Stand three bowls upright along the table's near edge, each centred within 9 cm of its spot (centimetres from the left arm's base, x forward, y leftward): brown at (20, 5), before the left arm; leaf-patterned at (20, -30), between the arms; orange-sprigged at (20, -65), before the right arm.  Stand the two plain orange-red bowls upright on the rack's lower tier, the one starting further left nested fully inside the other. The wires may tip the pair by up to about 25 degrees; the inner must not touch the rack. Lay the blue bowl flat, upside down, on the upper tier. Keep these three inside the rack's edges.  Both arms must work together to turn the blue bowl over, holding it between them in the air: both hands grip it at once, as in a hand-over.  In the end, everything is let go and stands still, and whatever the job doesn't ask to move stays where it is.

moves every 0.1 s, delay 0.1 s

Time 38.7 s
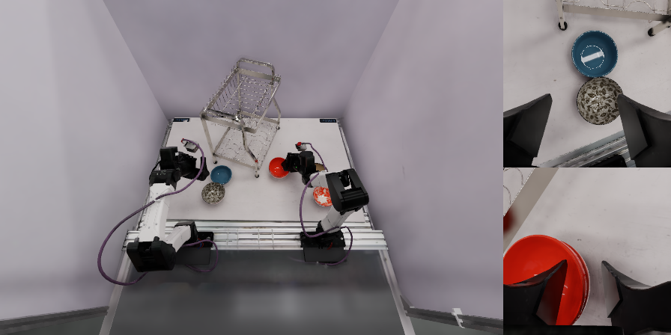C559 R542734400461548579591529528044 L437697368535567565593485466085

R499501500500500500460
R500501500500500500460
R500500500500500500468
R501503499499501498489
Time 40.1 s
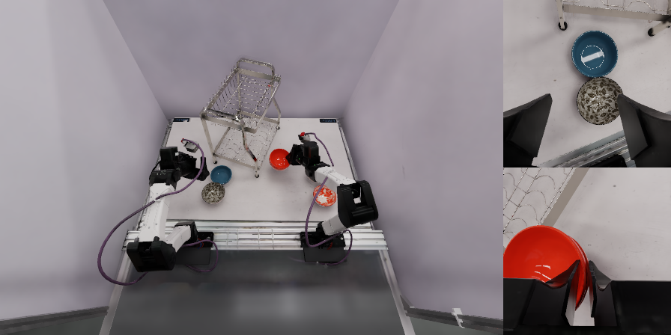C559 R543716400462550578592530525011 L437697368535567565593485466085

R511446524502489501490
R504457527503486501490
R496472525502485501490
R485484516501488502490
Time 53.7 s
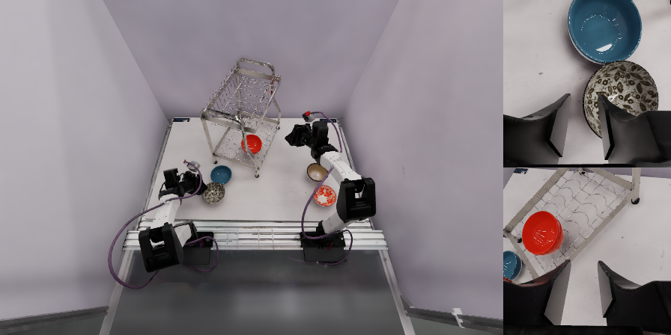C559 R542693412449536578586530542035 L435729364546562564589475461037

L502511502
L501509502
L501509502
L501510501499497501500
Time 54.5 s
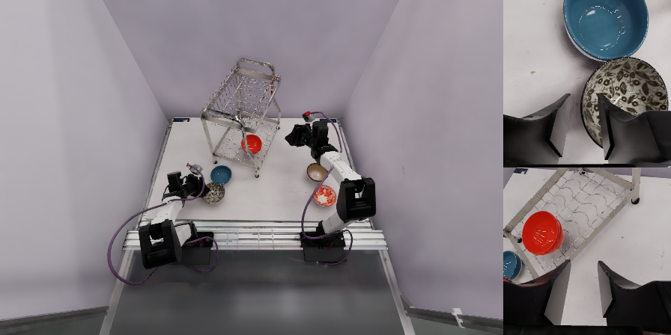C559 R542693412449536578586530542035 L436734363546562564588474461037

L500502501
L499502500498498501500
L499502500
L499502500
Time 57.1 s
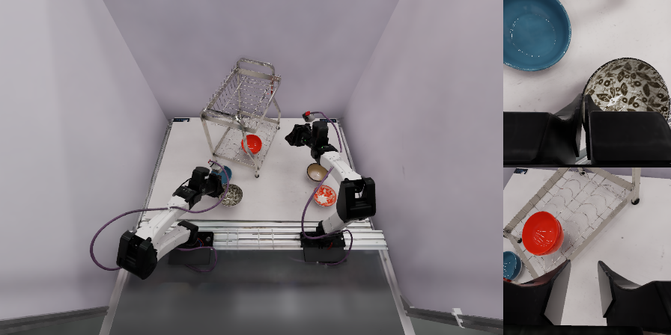C559 R542693413449535578586530542035 L462724355545571554588477458004

L543473521510491493496
L547475521510492492496
L548477521510491491496
L546478521510492491496
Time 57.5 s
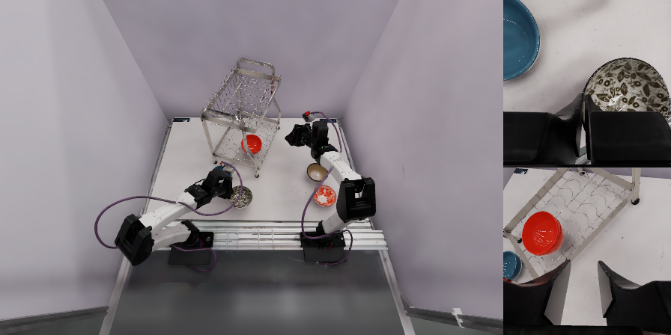C559 R542693413449535578586530542035 L474725354543572554588479458004

L544486520510493490496
L539491521510493489496
L536495521510493489496
L528491520509493489496
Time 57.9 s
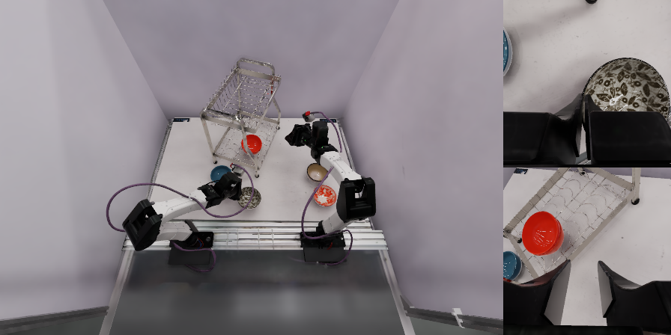C559 R542693413449535578586530542035 L483729355541572556589480459004

L521493517509495490496
L514494515508495490496
L511498514507496491496
L508502511506496493496
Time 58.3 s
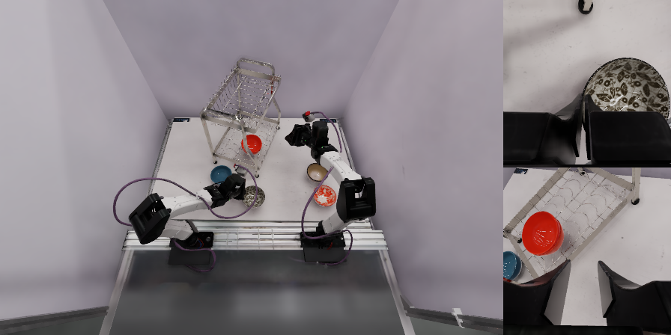C559 R542693413449535578586530542035 L487731356542569559590479461004

L509500511506497493496
L509497511506497492496
L509496511506497493496
L507499509505497494496
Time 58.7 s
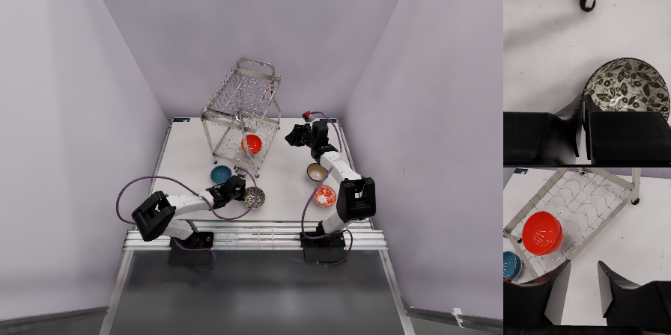C559 R542693413449535578586530542035 L488734357542568560590478461004

L506501508504497495496
L504500507504498496496
L502500505503498497496
L501500504502498498496
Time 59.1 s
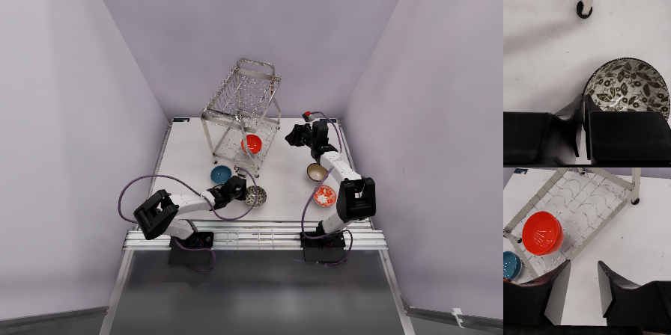C559 R542693413449535578586530542035 L489735358544565562589476461004

L500500504502498498496
L500500504502498498496
L500500504502498498496
L500499503502498498496
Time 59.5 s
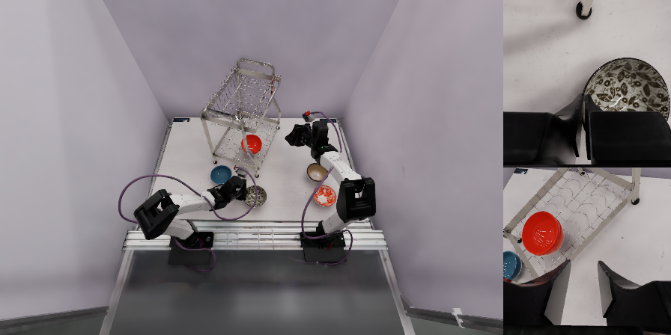C559 R542693413449535578586530542035 L490735358545565562589476461004

L500499503
L499499502
L499499502
hold
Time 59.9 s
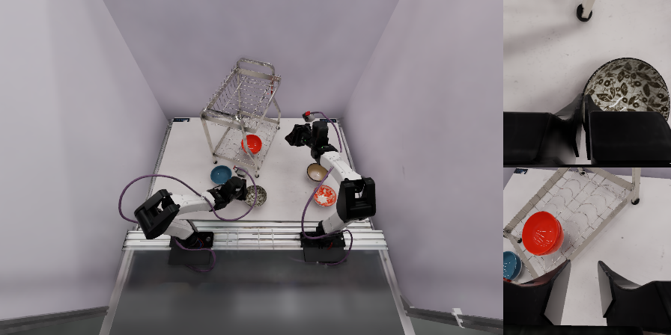C559 R542693413449535578586530542035 L490735359545563563589475462004

hold
hold
hold
hold
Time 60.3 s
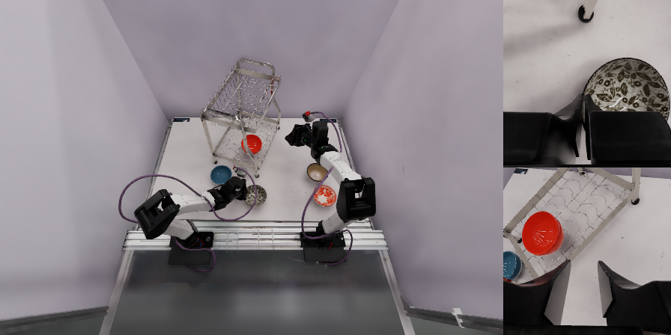C559 R542693413449535578586530542035 L489735359544563564589475463004

R513505495499499498500 L501499500500500500532
R527510491499498496500 L501499500500500500532
R535513488498497495500 L500499500500500500527
R539515484498495494500 L497485501
R535511480499493493500 L493471502
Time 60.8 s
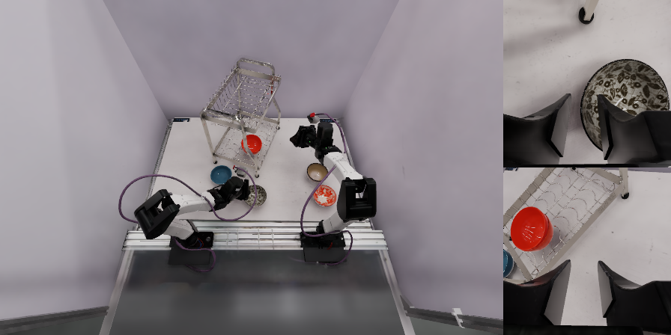C559 R550697412451538578587529540035 L489735359544563564589475463035

R532510477500492493500 L491458503
R532510476500492493500 L491445505
R532512476499491493500 L489445505
R532512477499491493500 L485454501498502503500
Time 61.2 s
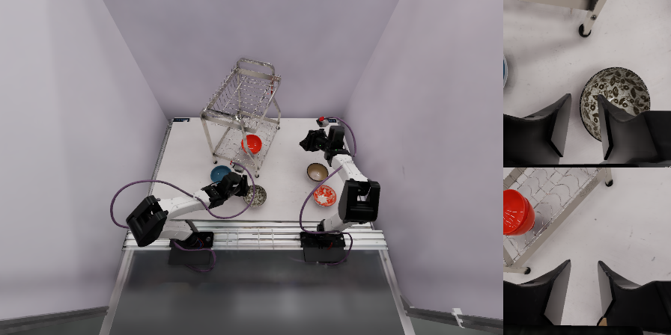C559 R562701409452542577588525542035 L488723361545560566589473464035

R532514477499491493500 L480460499499502505500
R531516476498491494500 L477461498500502506500
R530517476498491494500 L475460498502501505500
R529519476498491495500 L474457500504500505500
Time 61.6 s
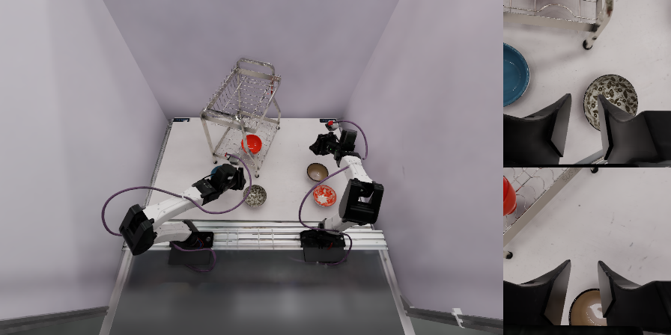C559 R575705405452545576588519544035 L484710363543559568590475465035

R528522476497491496500 L472457501506500504500
R527525477496491497500 L470458502507499505500
R525531478496491498500 L468458503507498505500
R523532479497492499500 L469456503508498505500
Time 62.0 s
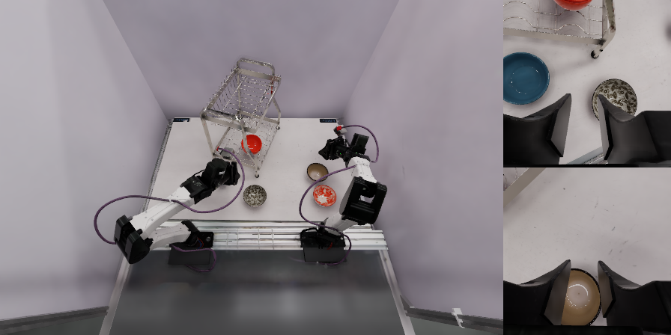C559 R587710400453548574588515546035 L477698364541555573591478466035

R520531481498492500500 L469456504509497505500
R510522484499493501500 L468456504509497505500
R500513487499494502500 L467456504509496505500
R492505490499494503500 L468456504509496505500
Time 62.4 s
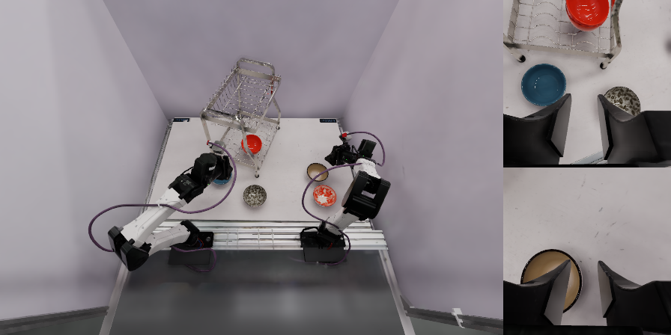C559 R596718397453551572587513547035 L469685366537549579593482468035

R491502491499495503500 L469455503510497505500
R491501492499495503500 L469456502510497505500
R492502492499496503500 L469456502510497505500
R493501492499497503500 L470455501510497505500
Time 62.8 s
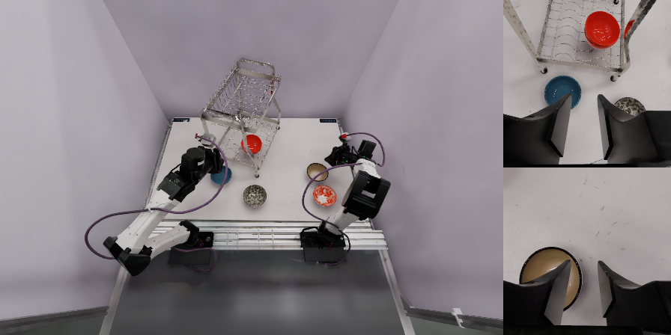C559 R595718397451550571586513550035 L461673369531541586595487472035

R495501494499498502500 L471454501509498505500
R497500496 L472455500509499504500
R500499498 L473455500509499504500
R501498500 L476458500509500504500
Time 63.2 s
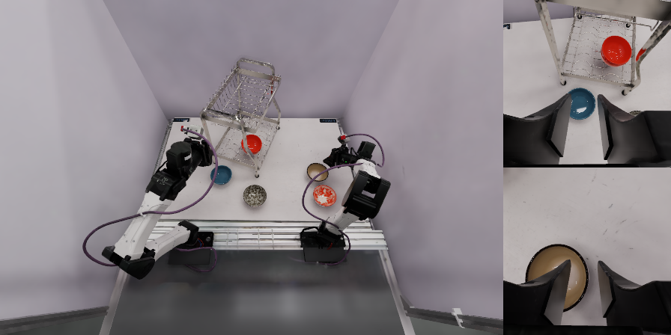C559 R593719395448550569584516552035 L451660371523533592597491478035

R501498500 L479461499508501504500
R501498501 L486471498506502504500
R501498501 L489476499504503504500
R501498501 L492480499503503504500
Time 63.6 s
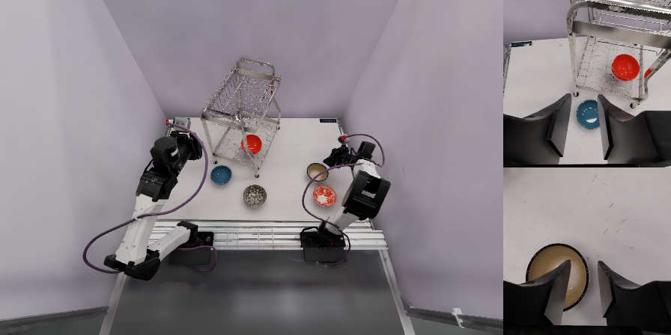C559 R593719395448550569584516552035 L444649372519525595598494482035

R501498501 L491480499503503504500
R501498501 L493480498503503503500
L495483497503503503500
L497485497503503502500
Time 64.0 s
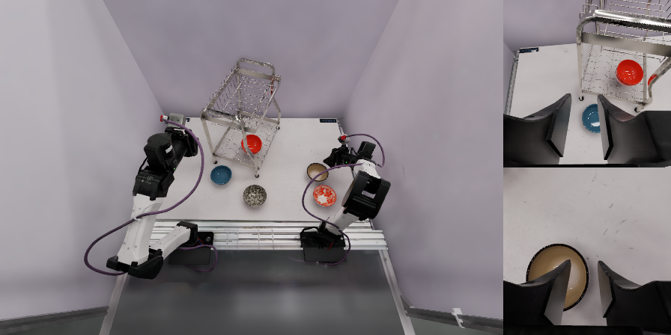C559 R593719395448550569584516552035 L441644373517522596599496483035

L497487498502503502500
L497486498502503502500
L496485498503503502500
L497486497502503502500
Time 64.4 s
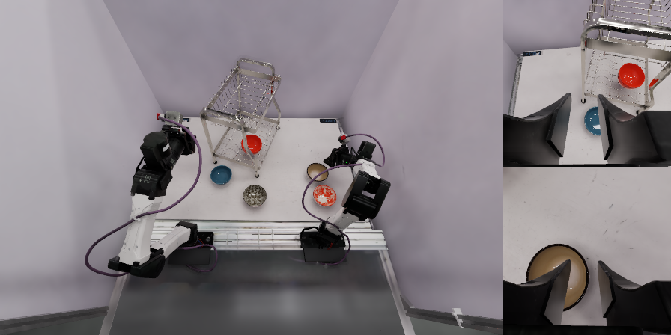C559 R593719395448550569584515552035 L439641373516520597599497484035

L499490497502503502500
L501490496502503502500
L502493496501503502500
L502493496501503502500
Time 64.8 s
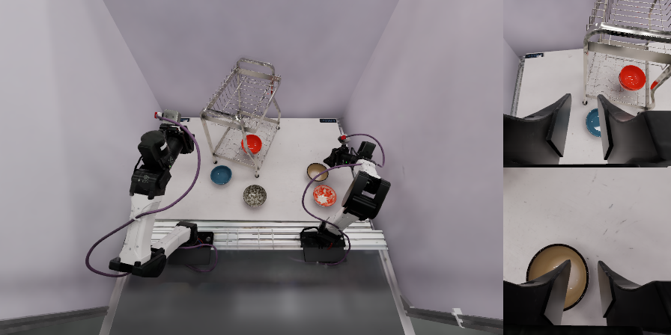C559 R593719395448550569584515552035 L438640373516519597599497484035

L502493496501503502500
L502493496501503502500
L502494497501503502500
L501497498
hold
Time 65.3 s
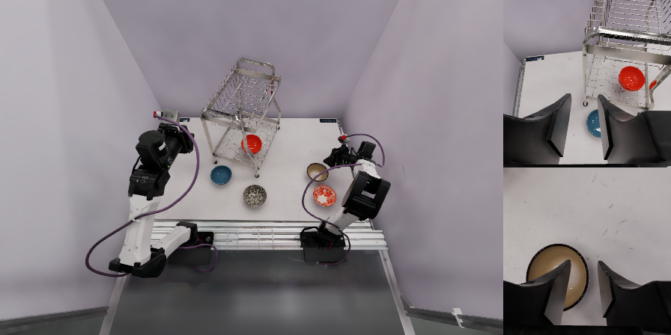C559 R593719395448550569584515552035 L439638373518518597598499482035

L499502500
hold
hold
hold
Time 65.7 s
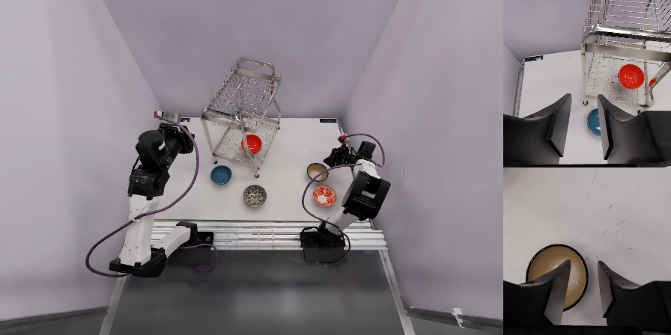C559 R593719395448550570584515552035 L439638373519519596598500481035

hold
R499513499
R498523498
R497530497
R497525498
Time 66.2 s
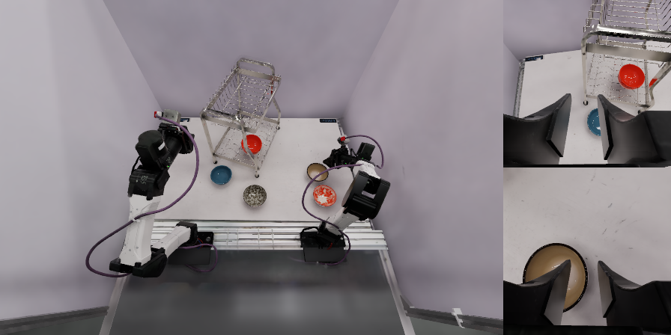C559 R593721394449550570584514552035 L439638373519519596598500481035

R498522501
R498520501
R497521500
R496522499498500502500
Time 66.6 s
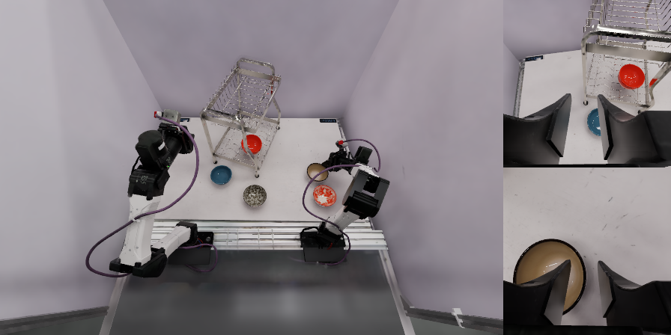C559 R593726394449549571584513552035 L439638373519519596598500481035

R496520499498500502500
R496518499498500502500
R496517499498500502500
R495517498497500502500
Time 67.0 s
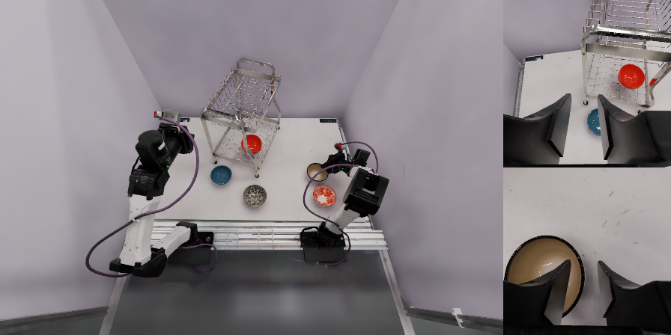C559 R593730394449549571585513552035 L439638373519519596598500481035

R495516498497500502500
R495513498497500502500
R496510498497499502500
R496509498497499502500
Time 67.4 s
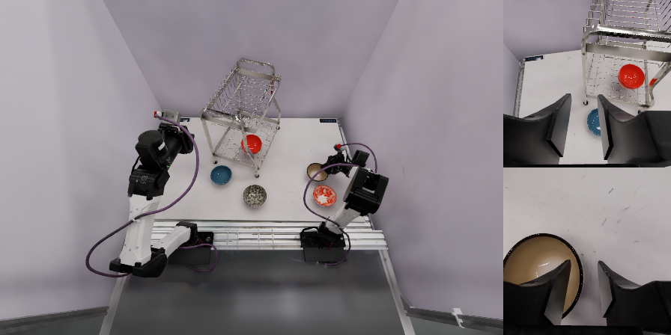C559 R593732394449549571585513552035 L439638373519519596598500481035

R495509498497499502500
R495508498497499502500
R497504499
R498502499
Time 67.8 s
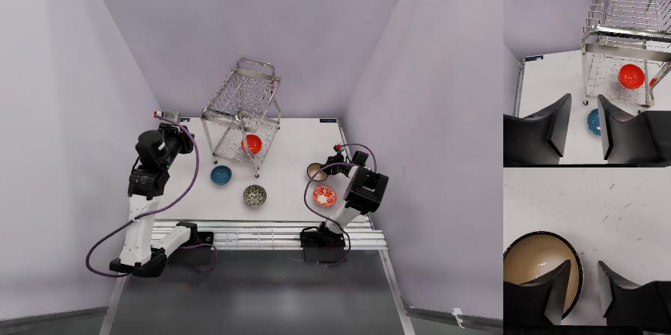C559 R593734394449550570585515551035 L439638373519519596598500481035

R498501499
hold
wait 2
R499500499500500501465
R499500499500500501465
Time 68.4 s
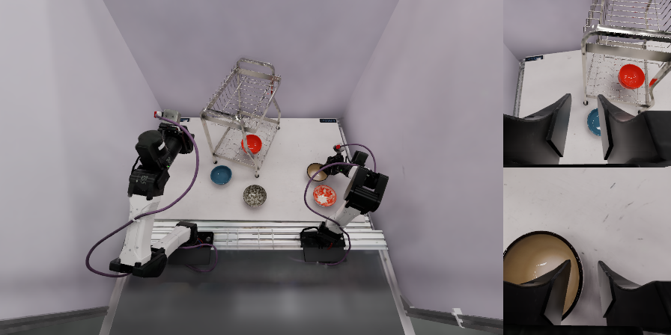C559 R593734393449550570585515551029 L439638373519519596598500481035

R499500499500500501477
R500499500500500500493
R500500500500500500493
R500500500500500500493
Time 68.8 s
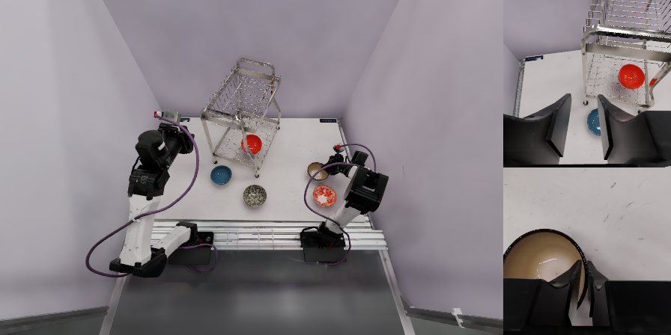C559 R593734393449550570584515551008 L439638373519519596598500481035

R500480500
R500461500
R497442499
R496424502504500499493
R482422500506499498493
R467433493504499500493
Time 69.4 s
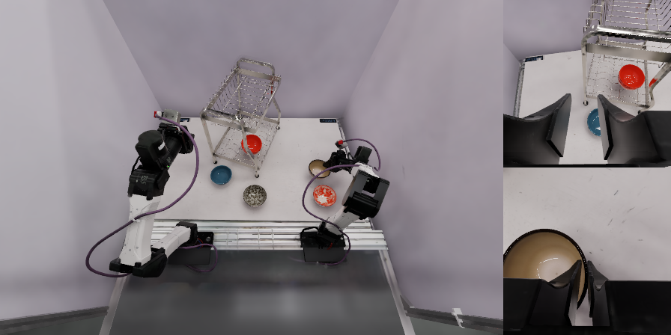C559 R592723392449551569585517551008 L439638373519519596598500481035

R455455487
R454469486500499502493
R462481487
R464489487
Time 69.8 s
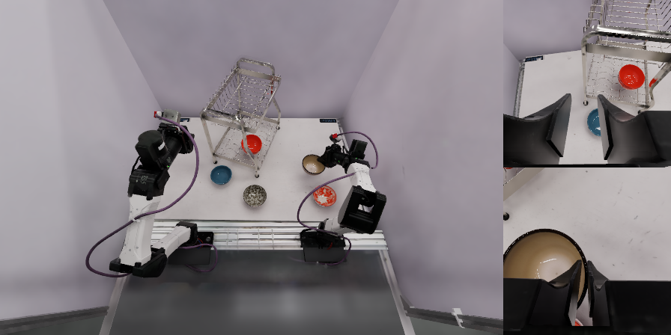C559 R578710389445550567582515555008 L439638373519519596598500481035

R464490489
R464488492503503500493
R464484495505503500492
R465482498507503499493
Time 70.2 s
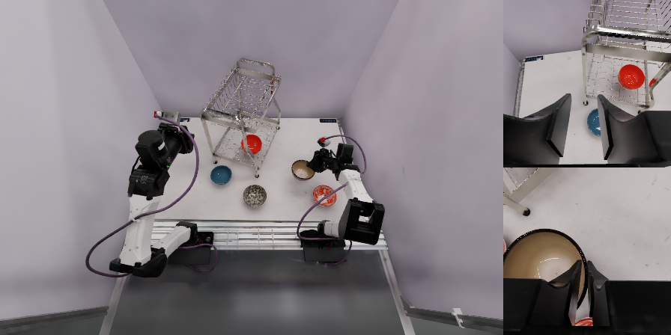C559 R564711382443553563581520556008 L439638373519519596598500481035

R466482500508504499492
R465482500508504500493
R465481501508504501493
R466480503509505501493
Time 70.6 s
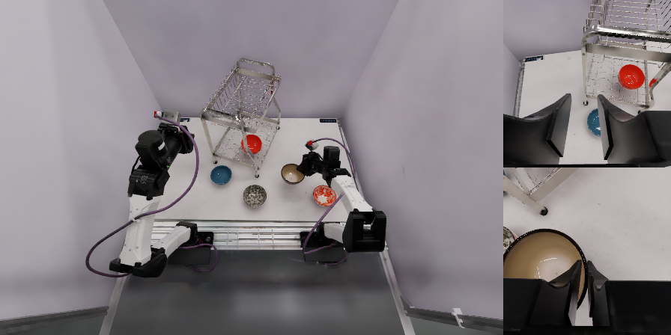C559 R551712377442555560579520557008 L439638373519519596598500481035

R464479504510505501493
R463478504510505502493
R464477506510506503492
R463476507511506503493
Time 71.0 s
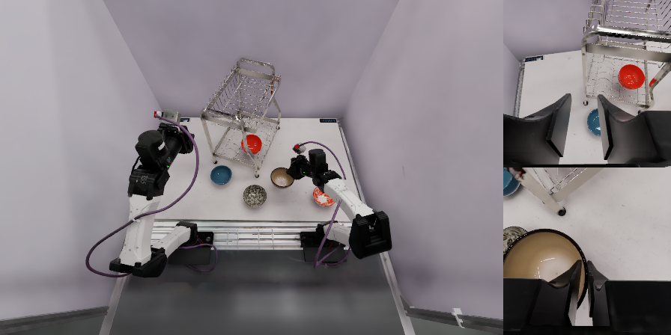C559 R538713372442557558578519559008 L439638373519519596598500481035

R461476508511507504492
R461476509511507504493
R460476511510507505493
R459474513510507506493
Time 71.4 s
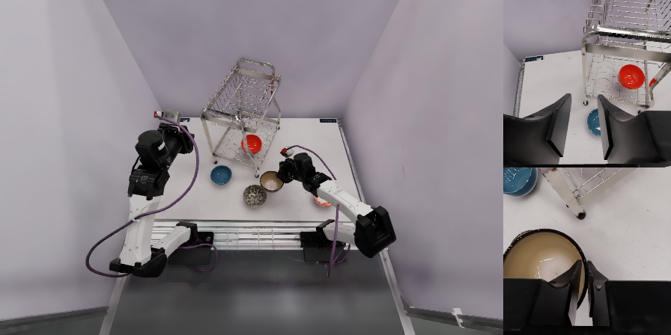C559 R525714368442558557577517561008 L439638373519519596598500481035

R457469516511507507493
R452462518513507508493
R449456519514507510493
R449455519514507511493
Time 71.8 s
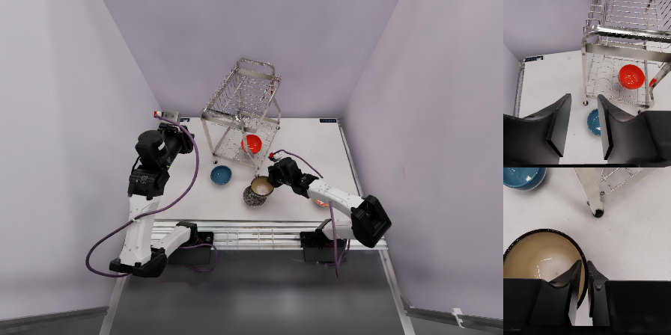C559 R514718364444562555577516561008 L439638373519519596598500481035

R448457519513506511493
R447458519512506512492
R448459518512506512493
R446458517512506512493
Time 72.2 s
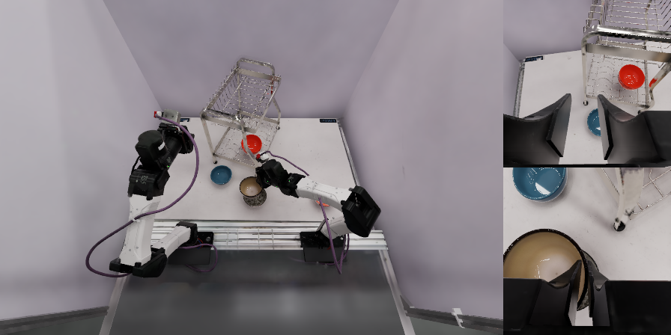C559 R500717363444562555577514562008 L439638373519519596598500481035

R445457516512506512493
R445457517511506513493
R444457516511506513492
R445459516510507513492
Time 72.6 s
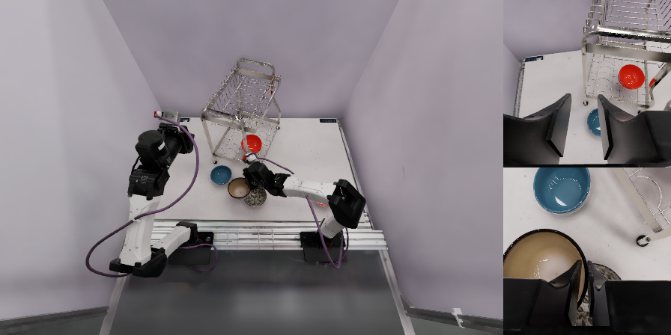C559 R487717362443561556576513563008 L439638373519519596598500481035

R445459516510507513493
R445459515509506512493
R446460514508506512493
R448461513508506511493
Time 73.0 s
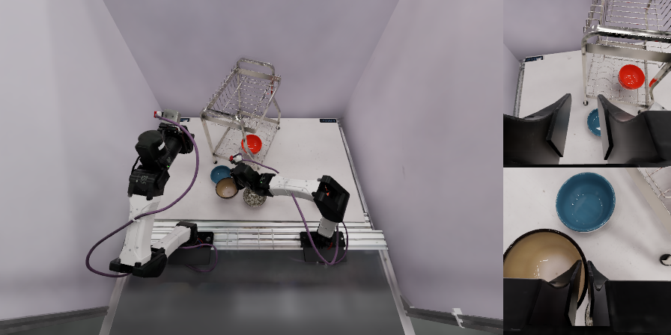C559 R472716362442559557576513564008 L439638373519519596598500481035

R448463512507506510492
R449465510507505510492
R451465511507505510492
R451466510506506509493
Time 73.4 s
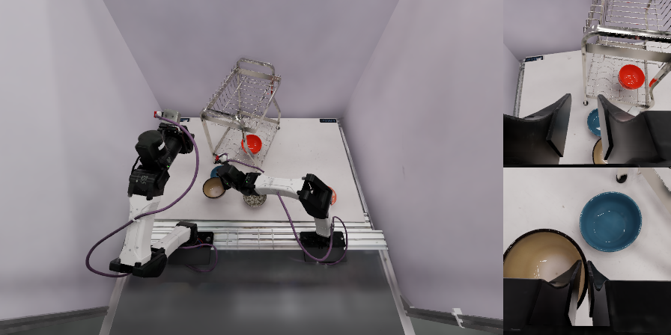C559 R457715362441557557575513564008 L439638373519519596598500481035

R450466510506506509493
R453465510506506509492
R454469509506505509493
R455473508506505509493
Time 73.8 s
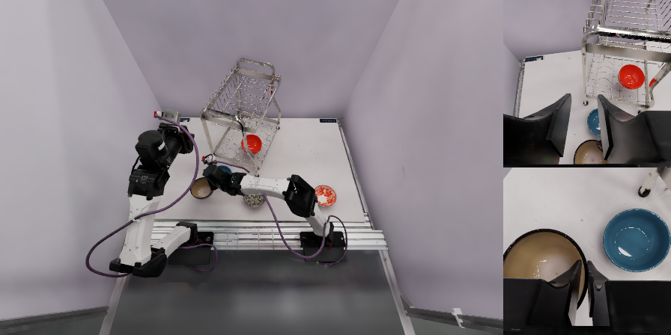C559 R443715361441557557575513565008 L439638373519519596598500481035

R459473509506506509492
R461482508506506509492
R464489508505505509493
R468488509505505509492
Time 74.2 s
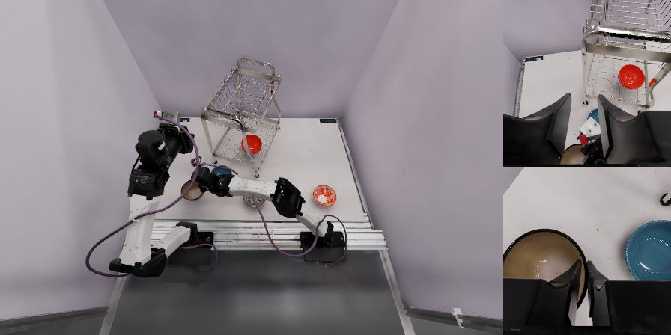C559 R431719360441557557575513565008 L439638373519519596598500481035

R476495511505505509492
R483495511506506510492
R486492512507506511493
R486484512507506513492
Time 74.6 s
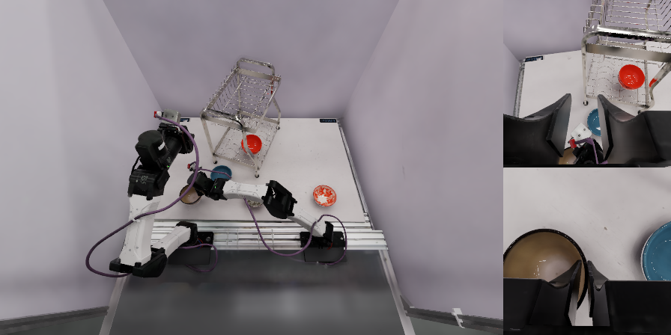C559 R427729360442560556575511565008 L439638373519519596598500481035

R485484512507505513493
R486484512507505513493
R486483512507505513493
R486483512507505512492
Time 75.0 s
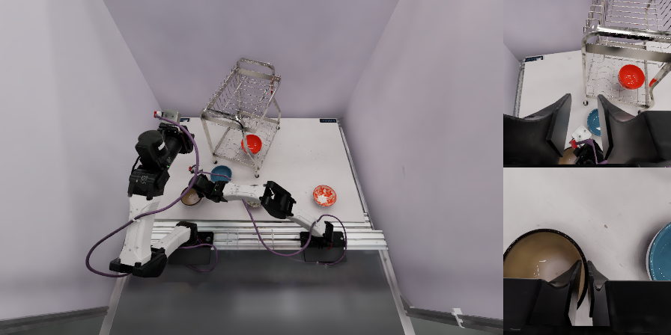C559 R427734360442559556575512565008 L439638373519519596598500481035

R486481512507505512492
R488483511506505511492
R490486510506505510493
R492489510505505508493
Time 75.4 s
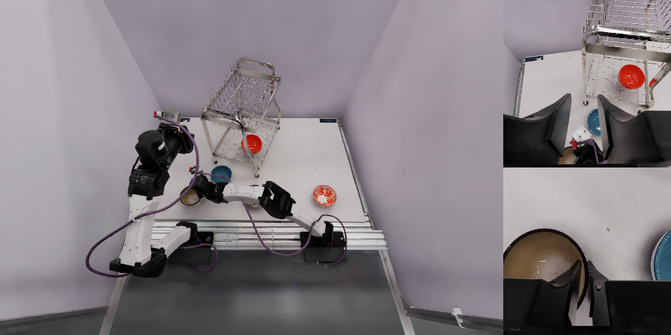C559 R425735360440556557575514565008 L439638373519519596598500481035

R492490510505505508493
R493490509505505507493
R494490509505505506493
R496490509505505505493
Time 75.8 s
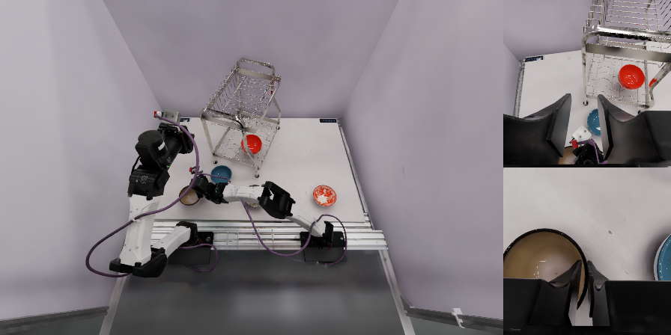C559 R424735361439554558575515565008 L439638373519519596598500481035

R496490508505505505493
R496490508504504505493
R496490508504504505493
R496490508504504505493
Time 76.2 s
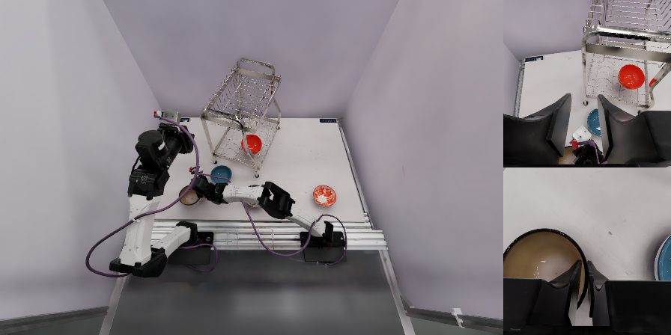C559 R424735361439553559575515564008 L439638373519519596598500481035

R497490507503503504493
R497491505502502503493
R497491503502501503493
R497491502
